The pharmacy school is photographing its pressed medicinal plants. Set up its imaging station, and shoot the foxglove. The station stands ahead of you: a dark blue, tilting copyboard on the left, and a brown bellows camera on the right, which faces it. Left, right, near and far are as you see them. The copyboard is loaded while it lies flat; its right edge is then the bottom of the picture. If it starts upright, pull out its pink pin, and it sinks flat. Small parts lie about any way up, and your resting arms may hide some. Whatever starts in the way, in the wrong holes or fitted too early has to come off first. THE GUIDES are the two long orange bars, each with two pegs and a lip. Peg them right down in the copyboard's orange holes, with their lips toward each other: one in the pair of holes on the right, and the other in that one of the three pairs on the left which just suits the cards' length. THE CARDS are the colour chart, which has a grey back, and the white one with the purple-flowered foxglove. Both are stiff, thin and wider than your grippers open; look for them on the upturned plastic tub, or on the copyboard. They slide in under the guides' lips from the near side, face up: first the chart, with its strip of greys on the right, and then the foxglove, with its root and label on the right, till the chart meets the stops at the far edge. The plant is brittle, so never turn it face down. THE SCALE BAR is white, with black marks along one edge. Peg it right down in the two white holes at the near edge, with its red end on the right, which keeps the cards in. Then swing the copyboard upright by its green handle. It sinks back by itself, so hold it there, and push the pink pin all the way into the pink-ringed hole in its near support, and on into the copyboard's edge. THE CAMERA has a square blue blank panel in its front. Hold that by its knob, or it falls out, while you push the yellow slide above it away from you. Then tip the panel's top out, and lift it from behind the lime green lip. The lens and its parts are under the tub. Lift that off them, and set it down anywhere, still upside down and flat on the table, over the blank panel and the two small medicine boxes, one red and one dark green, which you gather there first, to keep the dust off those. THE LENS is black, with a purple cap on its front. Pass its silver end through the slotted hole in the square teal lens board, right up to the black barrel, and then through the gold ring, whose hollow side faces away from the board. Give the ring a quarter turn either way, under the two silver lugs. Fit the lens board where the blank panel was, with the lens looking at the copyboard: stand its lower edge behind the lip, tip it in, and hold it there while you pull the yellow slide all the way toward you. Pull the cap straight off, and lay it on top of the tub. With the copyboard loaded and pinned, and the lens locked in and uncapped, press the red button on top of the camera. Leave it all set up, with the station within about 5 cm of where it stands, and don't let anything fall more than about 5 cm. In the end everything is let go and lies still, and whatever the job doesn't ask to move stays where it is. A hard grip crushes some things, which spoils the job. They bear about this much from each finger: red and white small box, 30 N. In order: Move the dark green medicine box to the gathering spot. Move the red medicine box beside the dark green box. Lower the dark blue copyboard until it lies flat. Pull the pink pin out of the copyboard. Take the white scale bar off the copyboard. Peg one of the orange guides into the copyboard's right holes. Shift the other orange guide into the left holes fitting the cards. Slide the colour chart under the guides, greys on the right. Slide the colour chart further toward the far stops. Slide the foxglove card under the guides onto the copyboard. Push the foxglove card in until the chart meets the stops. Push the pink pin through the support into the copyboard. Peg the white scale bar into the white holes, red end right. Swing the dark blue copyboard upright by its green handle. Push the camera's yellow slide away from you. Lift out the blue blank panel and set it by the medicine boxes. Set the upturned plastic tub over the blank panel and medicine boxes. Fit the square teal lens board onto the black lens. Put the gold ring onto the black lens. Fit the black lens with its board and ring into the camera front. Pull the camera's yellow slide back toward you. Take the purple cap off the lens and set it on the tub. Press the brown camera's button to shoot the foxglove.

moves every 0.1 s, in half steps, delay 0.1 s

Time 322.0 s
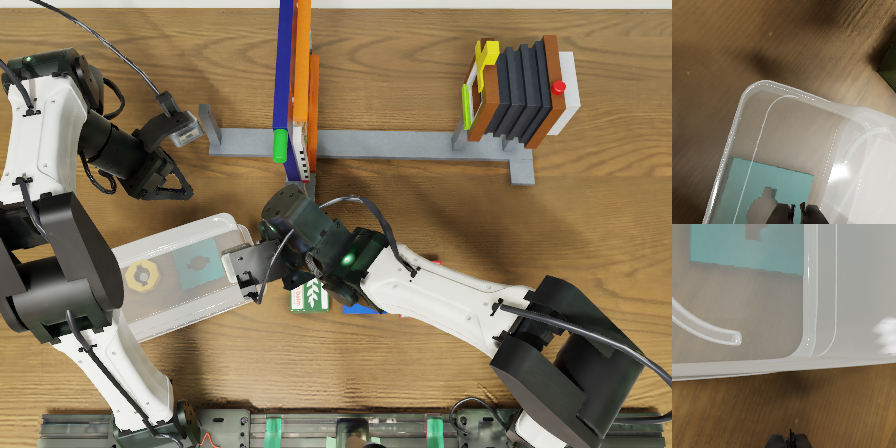C571 R474697312442575531473446580000 L449687327556582486554451431000

L494498535483452498500
L485500526480444497500
L473498510479440495500
L465494494480438492500
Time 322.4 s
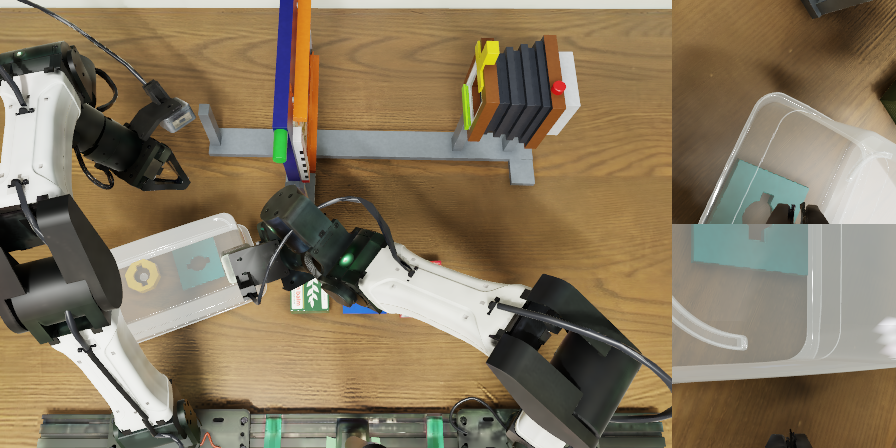C571 R474698312442575531473446580000 L447685330556582491566449445000

L461486482483438493500
L462480480486440494500
L461480478485440492500
L461484478485440492500
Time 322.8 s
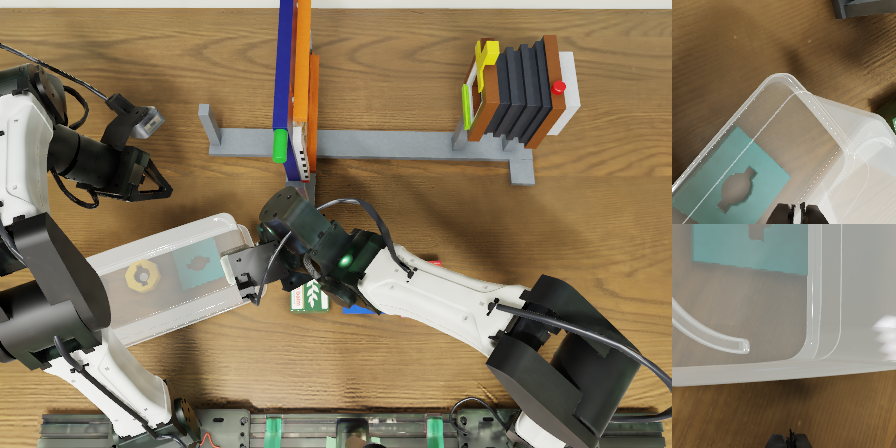C571 R474698312442575532473446579000 L441684326558582500578445470000

L459486479485440490500
L460486476485442490500
L458486477485442490500
L459486479487442489500
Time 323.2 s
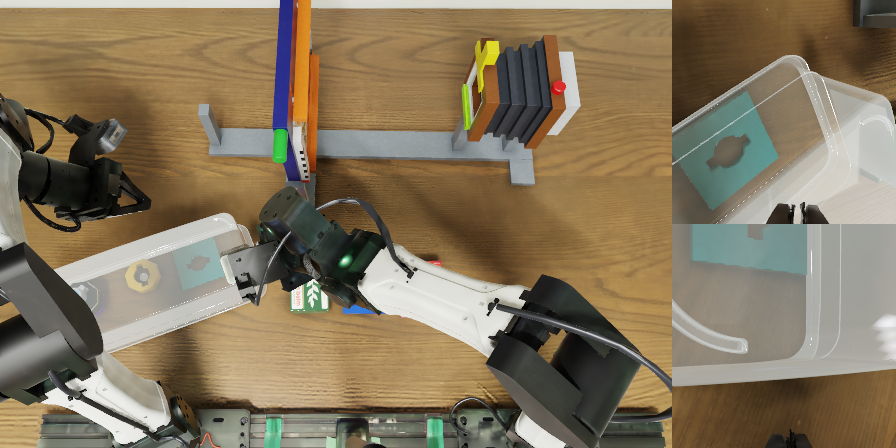C571 R474698312442575532473446580000 L435682321558581510581442496000

L459486479487442489500
L461486478486442487500
L458486477486442487500
L458488477488444486500
